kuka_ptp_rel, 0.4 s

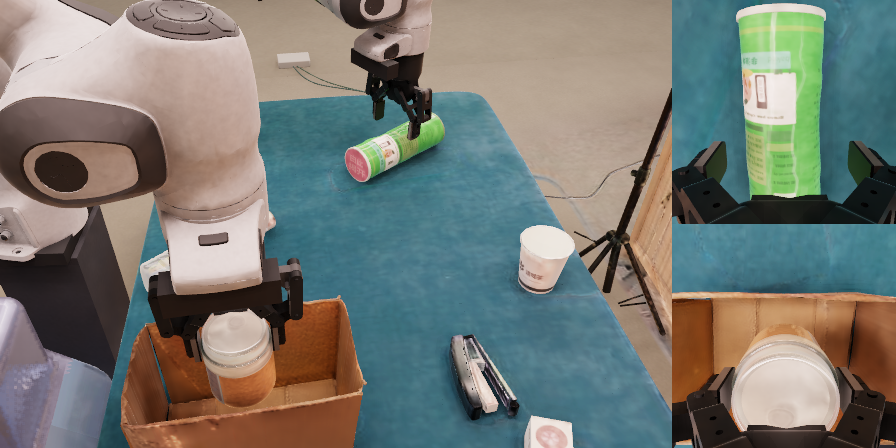R joints 3 -17 10 -156 5 139 46, 378 -161 186, 0 1 -100, -99 -14 0, 67. L joints 6 34 12 -106 -9 137 120, 609 436 78, -3 0 -100, -61 79 2, 85. Camera 466 -561 660, 2 77 -63, 100 -4 -1

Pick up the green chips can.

R: PTP_REL {A1 -0.41, A2 8.23, A3 0.21, A4 -1.35, A5 -1.77, A6 9.61, A7 1.25}
R: GRIP(27.0)
L: PTP_REL {A1 1.21, A2 3.28, A3 -1.31, A4 0.93, A5 -0.36, A6 2.24, A7 0.12}
L: GRIP(85.0)
